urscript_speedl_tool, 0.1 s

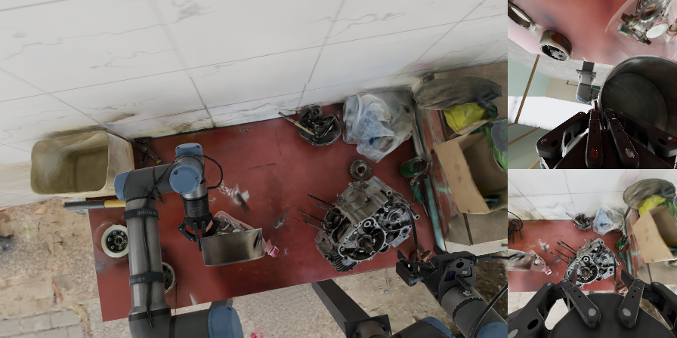R 409 924 -122, -9 88 46, 99 1 17, 88. L -159 1136 -139, 8 38 -92, 97 19 16, 8. Camera 1343, 0 100 9, 100 0 0

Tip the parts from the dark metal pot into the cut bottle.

speedl(in_tool([0.000, 0.000, 0.000, 0.00, 0.00, 0.00]), a=5) # right
rq_move(0) # right
speedl(in_tool([-0.050, -0.012, -0.025, -0.11, 0.67, -0.05]), a=5) # left
rq_move(255) # left
